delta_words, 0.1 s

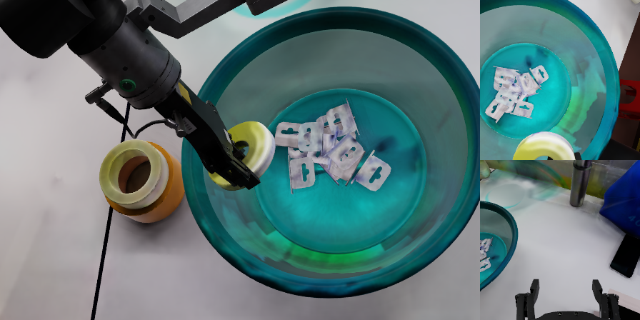R 251 473 167, -22 59 78, 96 -1 29, 70. L -160 554 189, 30 90 -31, 37 -40 -84, 28. Camera 724, -27 91 32, 96 28 0

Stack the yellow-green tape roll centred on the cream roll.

L left 25 up 11 away 2 tipaway 3 cw 2 tipleft 3 close 28
